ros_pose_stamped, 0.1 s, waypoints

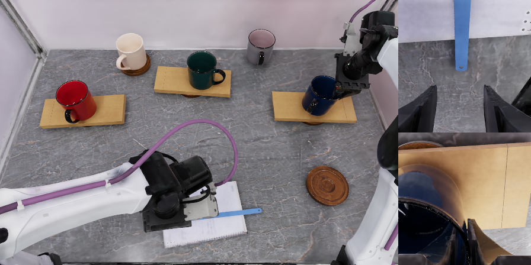R 482 -396 91, 36 -4 -93, -10 -99 0, 7. L 143 103 60, 0 1 -100, -99 -12 0, 37. Camera 1 -5 718, 49 0 -87, 0 -100 -1
right_pose: {position: {x: 0.4822, y: -0.3959, z: 0.0912}, orientation: {x: 0.981, y: -0.050, z: 0.186, w: 0.012}}
right_gripper: {position: 0.0067}
left_pose: {position: {x: 0.1429, y: 0.1031, z: 0.0595}, orientation: {x: -0.749, y: 0.662, z: 0.003, w: 0.004}}
left_gripper: {position: 0.0365}

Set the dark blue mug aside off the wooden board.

right_pose: {position: {x: 0.4850, y: -0.3906, z: 0.1206}, orientation: {x: 0.979, y: -0.055, z: 0.197, w: 0.010}}
right_gripper: {position: 0.0000}
left_pose: {position: {x: 0.1428, y: 0.1032, z: 0.0589}, orientation: {x: -0.748, y: 0.663, z: 0.004, w: 0.003}}
left_gripper: {position: 0.0368}
